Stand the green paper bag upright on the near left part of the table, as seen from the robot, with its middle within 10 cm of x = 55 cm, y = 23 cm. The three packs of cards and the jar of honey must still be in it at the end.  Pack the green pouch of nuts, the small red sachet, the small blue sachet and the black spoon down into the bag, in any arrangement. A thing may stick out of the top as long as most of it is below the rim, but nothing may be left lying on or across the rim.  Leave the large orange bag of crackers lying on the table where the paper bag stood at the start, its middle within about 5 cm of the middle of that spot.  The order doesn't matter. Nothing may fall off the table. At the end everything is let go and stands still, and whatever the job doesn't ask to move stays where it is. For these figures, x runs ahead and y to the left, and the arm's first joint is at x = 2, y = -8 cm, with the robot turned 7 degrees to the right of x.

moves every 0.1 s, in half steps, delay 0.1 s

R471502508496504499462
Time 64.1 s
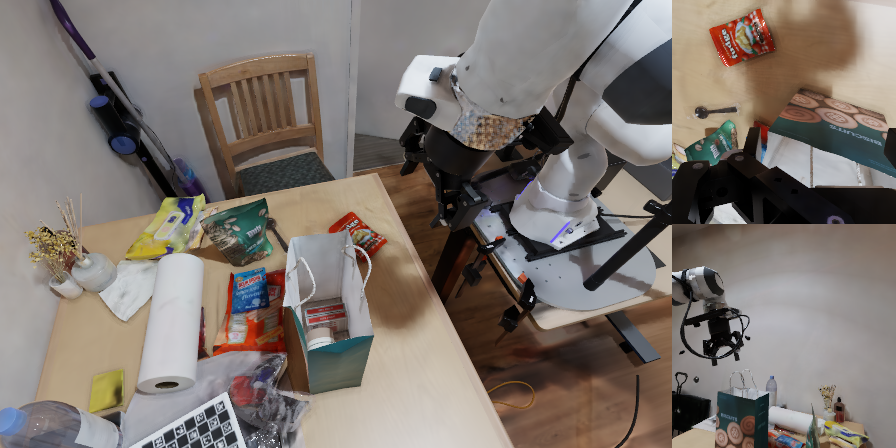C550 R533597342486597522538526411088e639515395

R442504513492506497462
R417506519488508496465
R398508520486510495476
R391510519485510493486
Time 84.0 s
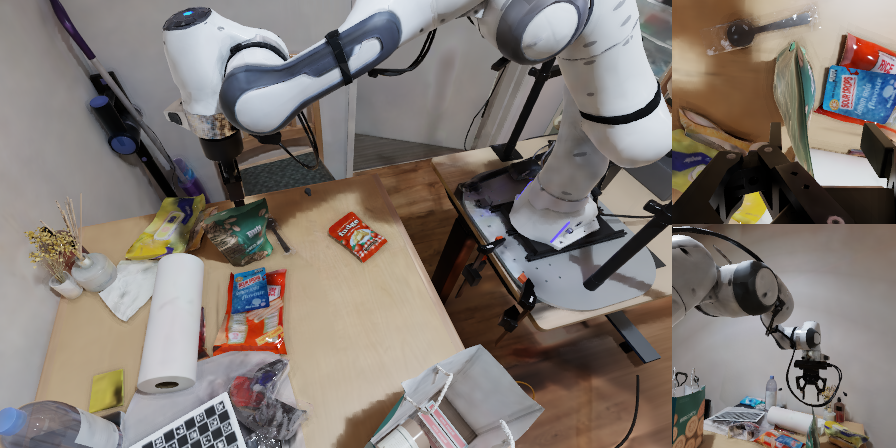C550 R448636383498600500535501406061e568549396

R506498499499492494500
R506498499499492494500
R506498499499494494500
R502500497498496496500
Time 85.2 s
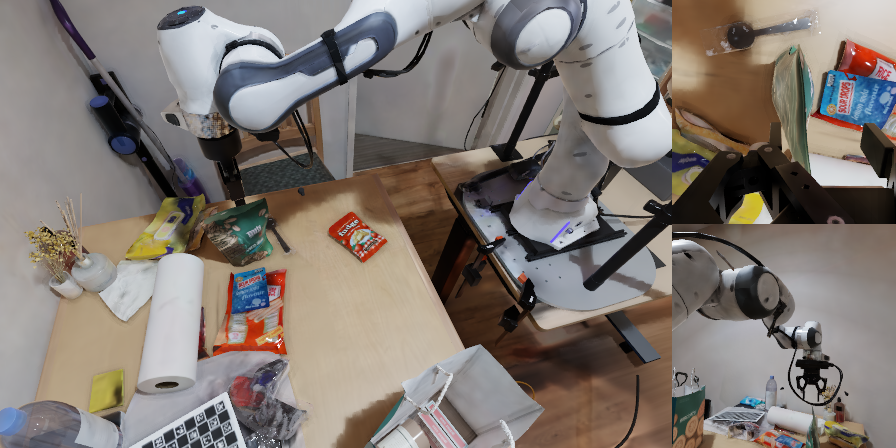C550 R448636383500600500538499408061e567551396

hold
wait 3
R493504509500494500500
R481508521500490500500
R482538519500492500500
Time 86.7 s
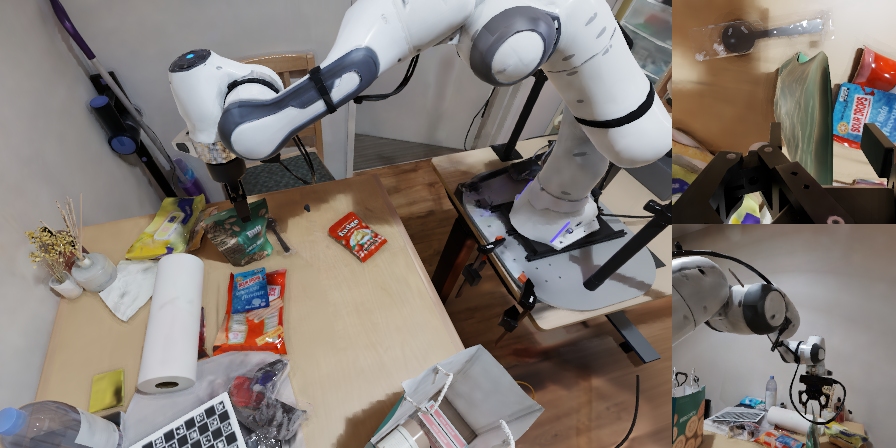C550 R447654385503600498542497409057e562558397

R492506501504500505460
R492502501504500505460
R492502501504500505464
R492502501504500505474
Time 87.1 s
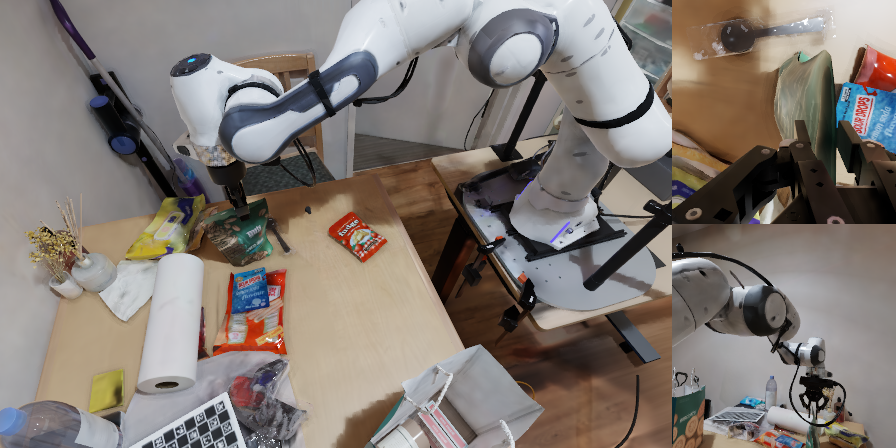C550 R447654385503600498542497409022e562559397

R493502502504500505484
R496500502502500504490
R498482503503500502490
R500462503503500502490
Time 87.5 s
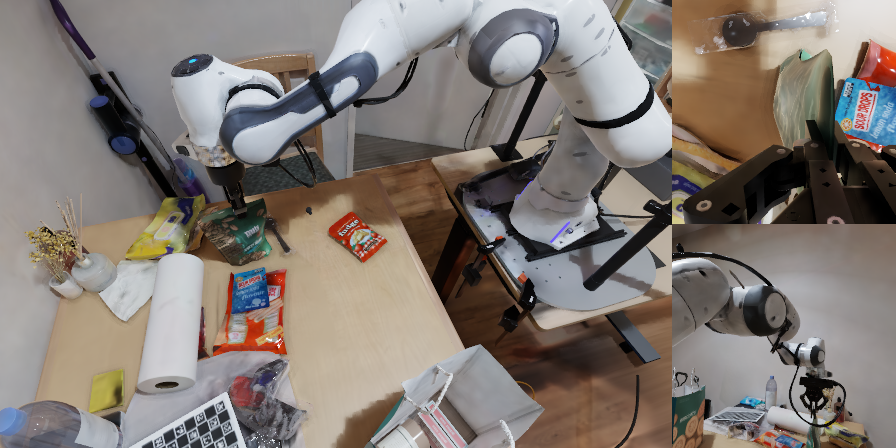C550 R446654385501600498542498409010e562558397

R512428507
R523396510
R548372520
R577362532
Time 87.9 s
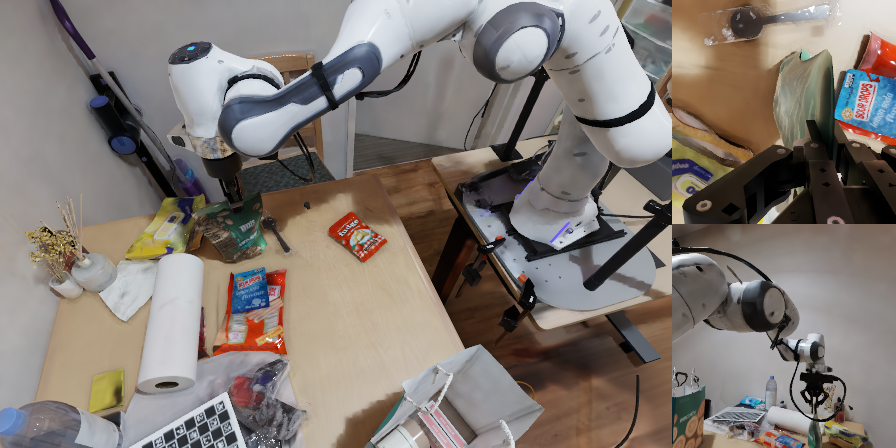C550 R445647385498600499542500409010e564555397

R575398530501500493490
R566436523500500490490
R549472512499500492490
R535492504499498492490
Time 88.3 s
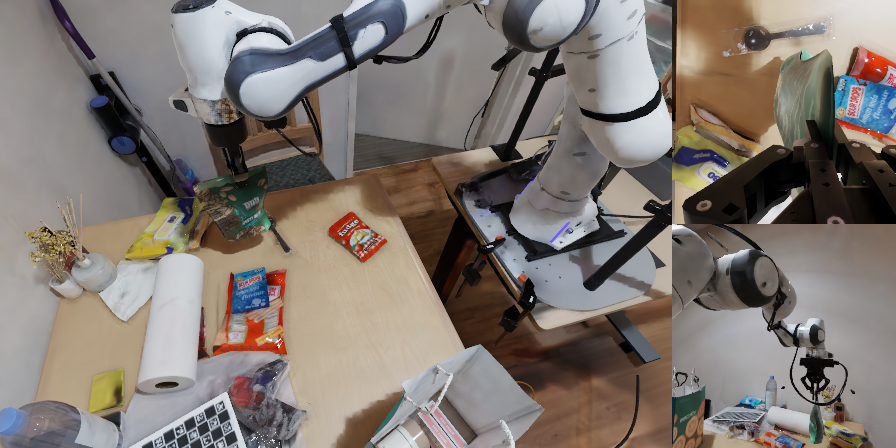C550 R451632389498600500541501409010e570545398

R526498502498498493490
R520494500499498494490
R514488501
R512484501
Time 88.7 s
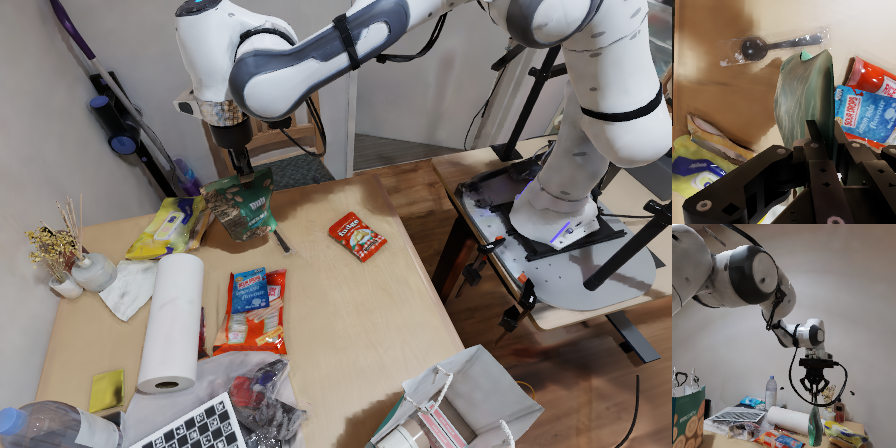C550 R453634389500600500542500409010e571544398

R507486501
R504492501
R501500498
R500504497
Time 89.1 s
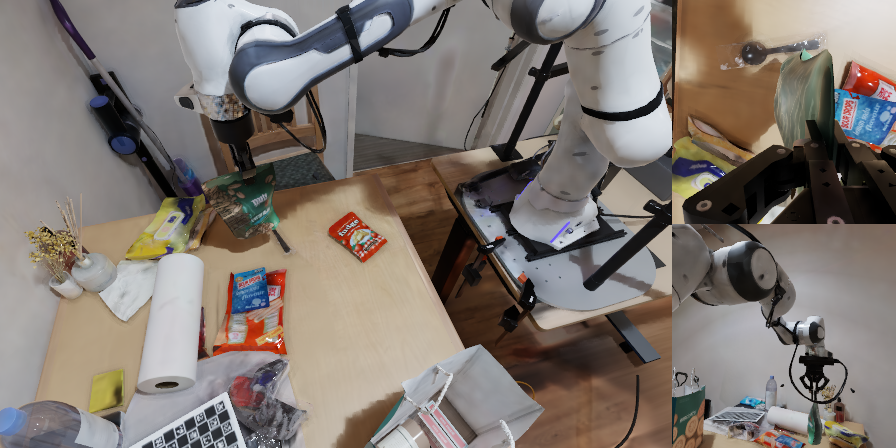C550 R454631390501600500542500409010e572543398

R498506496
R497504498
R496502499
R496502499
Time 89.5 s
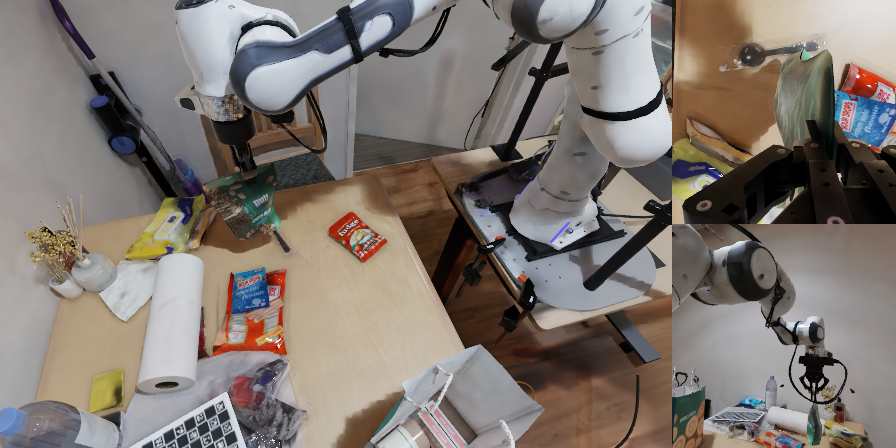C550 R455632389501600500542499409010e573543398

R496502499
R496502499
R496502499
R494502501
R494502501
R494502501
R494502501
R494502501
R494502501
R494500501
R494500501
R494500501
R494498501
R525472474
R556446447499496502491
R587422423500494500491
R617406411500494500491
R606426435
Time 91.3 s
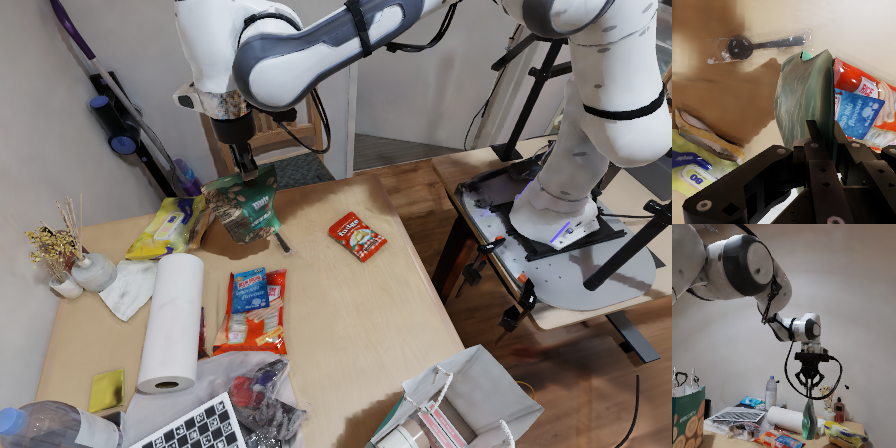C550 R458625380499600498546499411010e577538397

R618428442502498497491
R625432443504498495491
R636426436504498495491
R643418426504498495491
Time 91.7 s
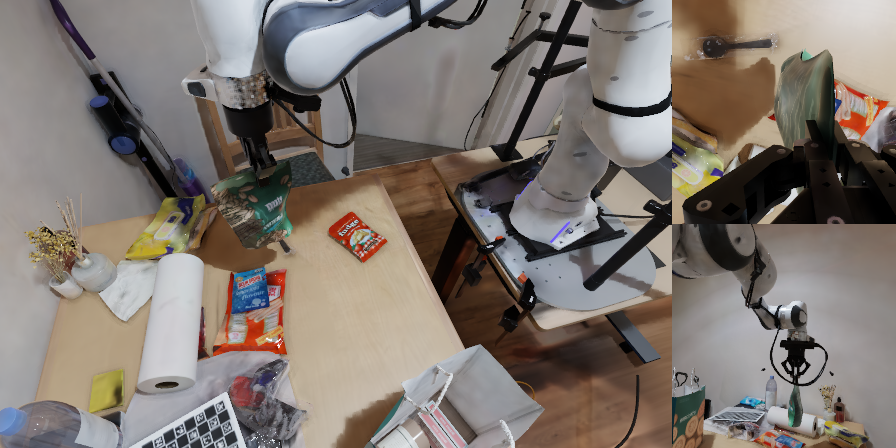C550 R468615371499600498549499413010e586530395

R616438448504500495491
R620436449505500496491
R622436448505500496491
R632430438504500495491
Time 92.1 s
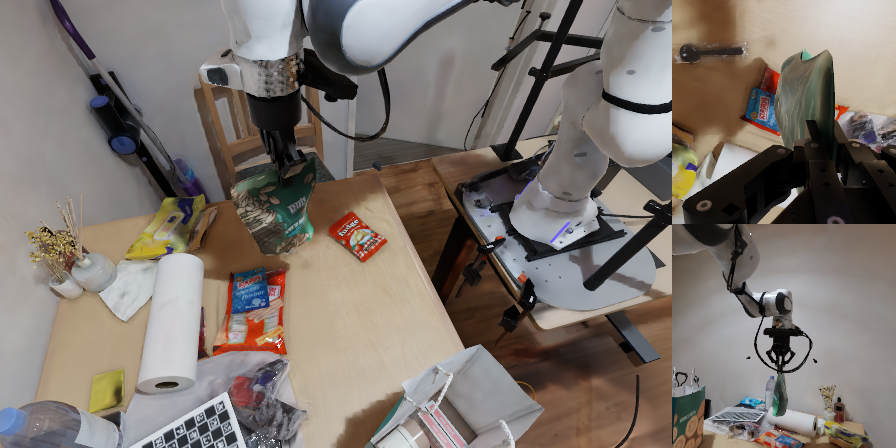C550 R483603359499600498552499415010e599523392

R639420428504498495491
R642418428504498498491
R642420431504498498491
R630432444
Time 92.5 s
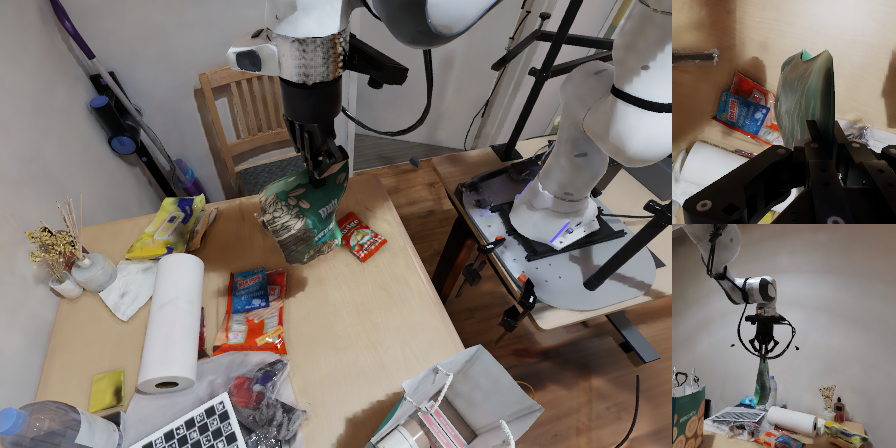C550 R496592347500600497555498417010e609519391

R617446454505500496491
R603454461
R580472479504502498491
R577472476
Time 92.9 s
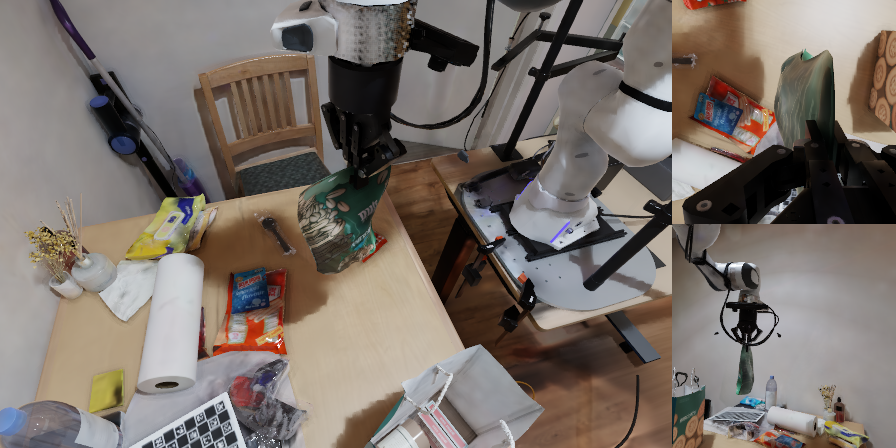C550 R511581336500600498558498419010e619516391

R579470473504502498491
R587464466504502498491
R575470475506502499491
R575470469506504499491
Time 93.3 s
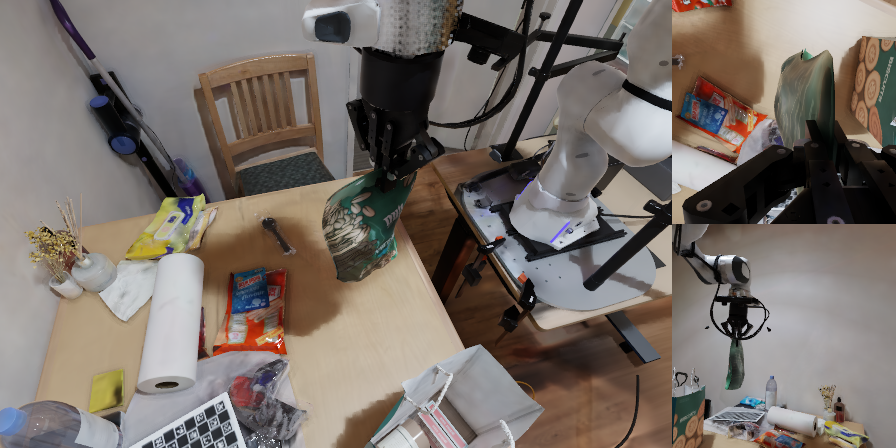C550 R518577331500600497559498420010e623516391

R574468464506504499491
R577466453504502498491
R563472465
R557470459504502498491
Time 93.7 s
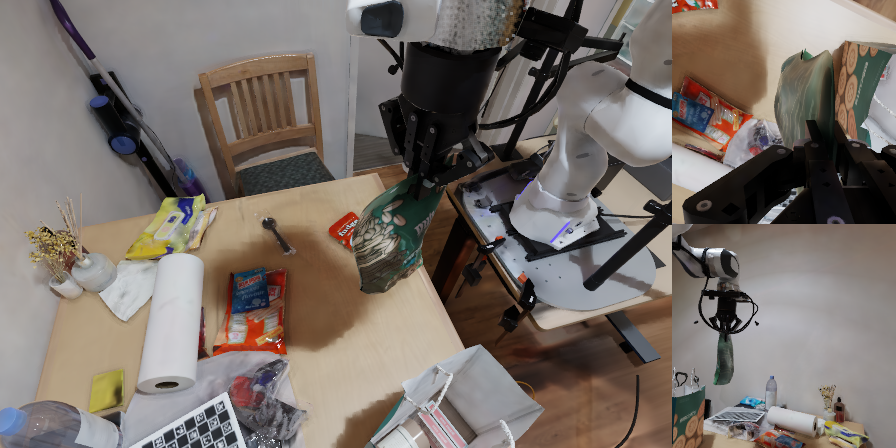C550 R528572322500600498561498421010e627515390

R554468450504500498491
R555466439504498498491
R546472447
R539476439505500496491
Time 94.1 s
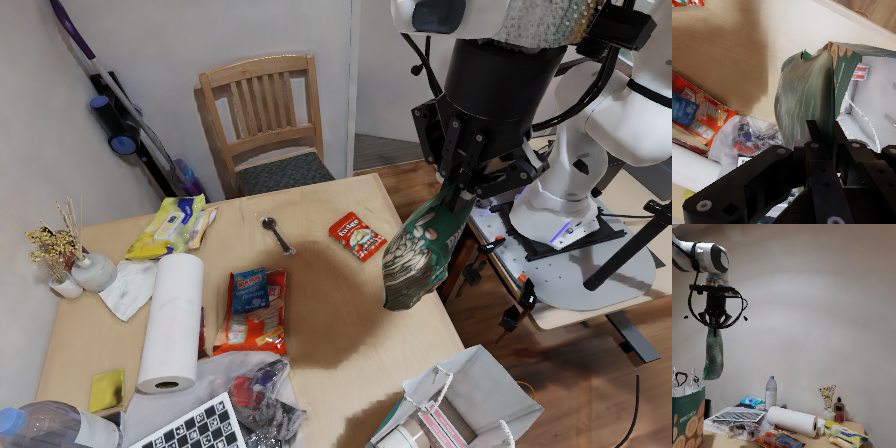C550 R534569315499600498564499423010e628515389

R533478435505500496491
R530480425505498496491
R521484440507500498491
R518482441507500498491
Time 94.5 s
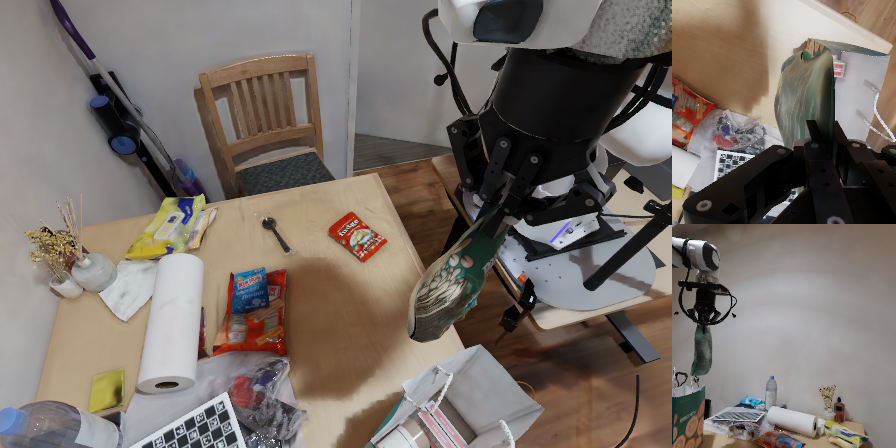C550 R540566304500600497566497425010e625516387

R518480438507498501491
R521478428507498501491
R517482442507500501491
R519494439507498501491
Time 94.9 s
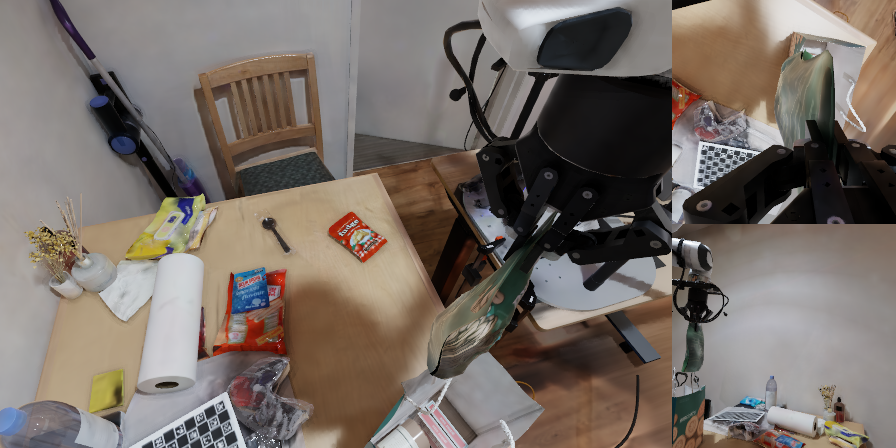C550 R543564293501600496569497428010e620518383

R519508436507498501491
R522516426507496501491
R516514447507500501491
R511536466507502501491
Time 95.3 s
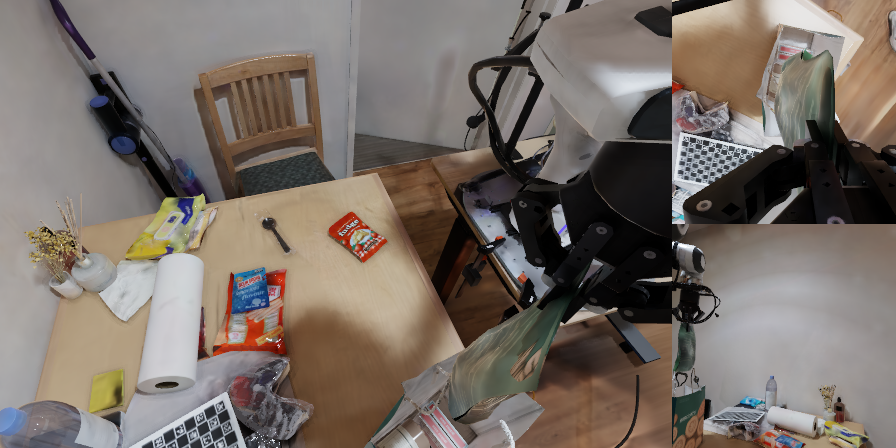C550 R547565282501600497572497431010e615520379

R505558484507504501491
R503578490508506503491
R502568494505506506491
R506578499505506506491
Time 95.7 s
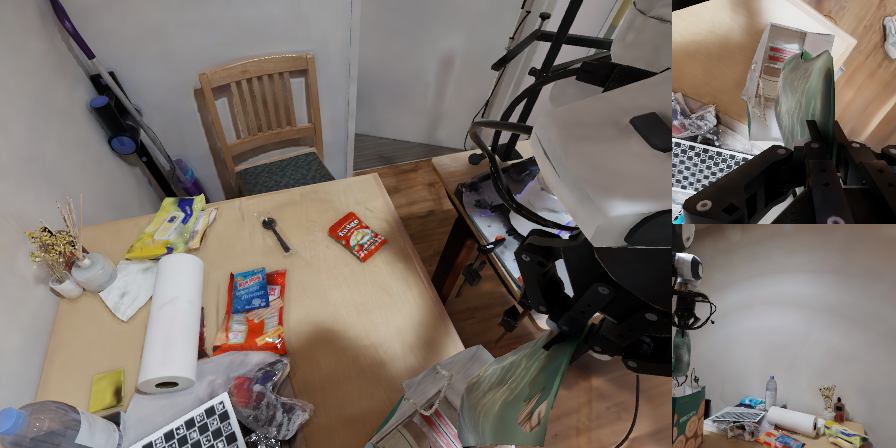C550 R548572277504600498573496431010e612521377

R505582506504506508491
R507594511504506508491
R508576516504506508491
R508578519504506508491
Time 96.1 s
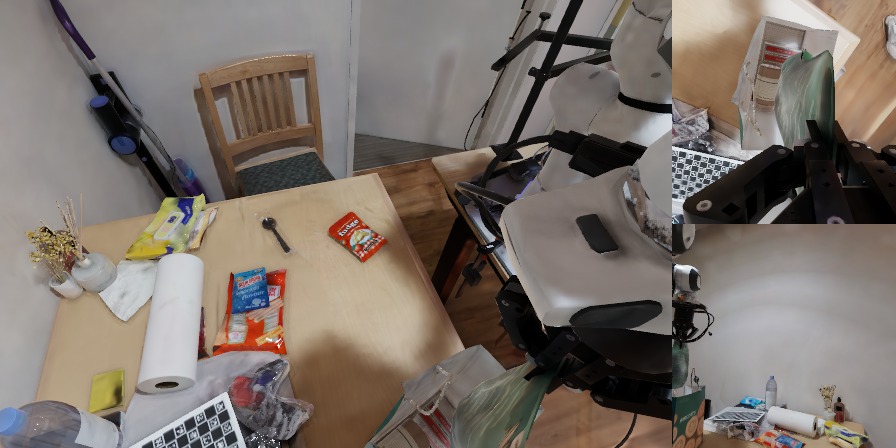C550 R548584275504600498573495432010e611522376

R508580522504506508491
R508590522504506508491
R507572523504506508491
R507576523504506508491
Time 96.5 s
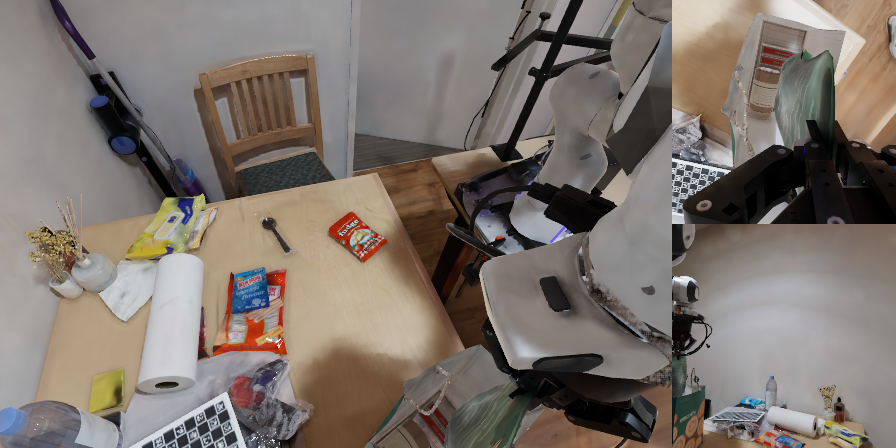C550 R550598274505600498573495432010e611522376

R507578521504506508491
R505590519504506508491
R504574518504506508491
R503578515504504508491
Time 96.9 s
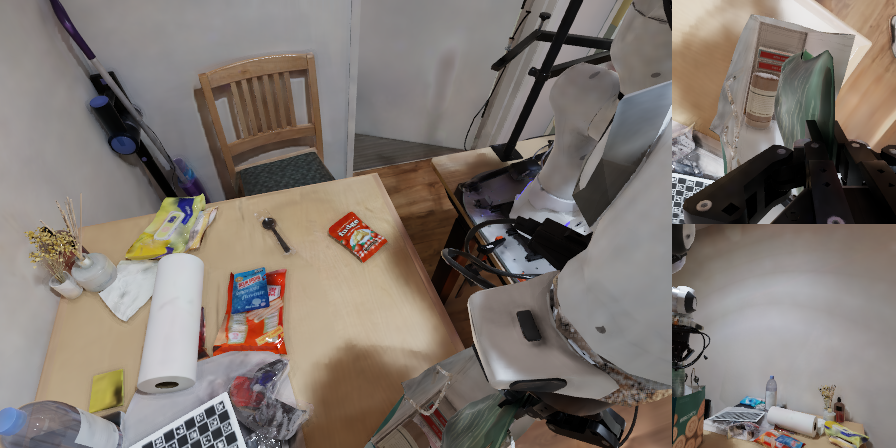C550 R551608275505600498572495431010e611522376

R503582512504504508491
R505588509504504508491
R507576511504504508491
R509570507504504508491
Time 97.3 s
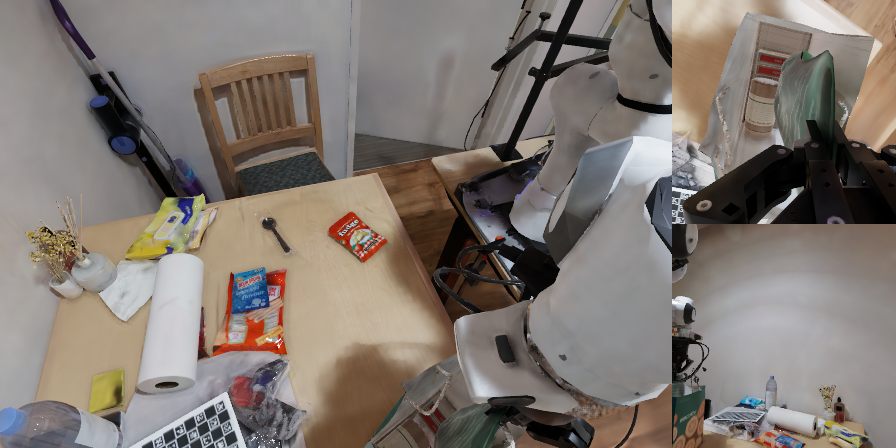C550 R551619275504600498572496431010e609523375

R508560506504504508491
R509552505504504508491
R509546505502502507491
R508538503502502507491
